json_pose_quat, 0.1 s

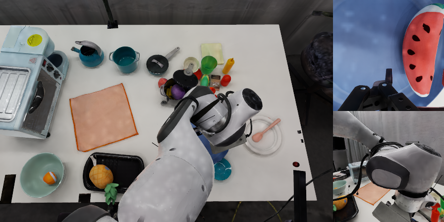R 513 -293 81, -8 29 -95, -33 90 30, 64. Camera 345 -165 882, 32 0 -95, 0 -100 0
{"arm": {"position": [0.513, -0.293, 0.081], "rotation": [0.014, 0.170, -0.974, -0.152], "gripper": 0.064}}

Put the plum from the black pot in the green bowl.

{"arm": {"position": [0.535, -0.291, 0.141], "rotation": [0.015, 0.133, -0.981, -0.141], "gripper": 0.074}}
